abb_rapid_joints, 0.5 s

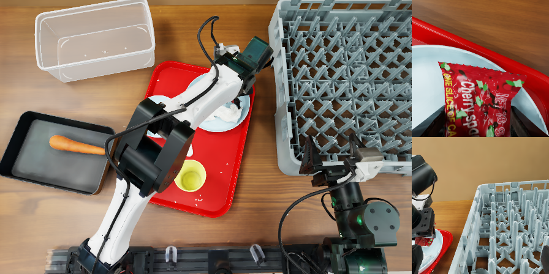R joints -2 0 0 -2 -5 5, 244 -239 193, 100 8 -5, 8 -99 -11, 95. L joints -36 139 111 -45 -18 -42, 457 -40 37, 42 6 -91, 14 -99 0, 46. Camera 61 27 789, 31 0 -95, -1 -100 0
T_ROB_R: MoveAbsJ [-1.7,0.2,0.0,-2.1,-4.9,5.2], vmax, fine, tool0;
T_ROB_R: g_MoveTo 94.6;
T_ROB_L: MoveAbsJ [-36.2,138.7,111.4,-44.6,-17.5,-42.4], vmax, fine, tool0;
T_ROB_L: g_MoveTo 46.4;

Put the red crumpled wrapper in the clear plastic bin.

T_ROB_L: MoveAbsJ [-36.0,133.9,111.3,-44.6,-17.6,-42.2], vmax, fine, tool0;
T_ROB_L: g_MoveTo 42.5;
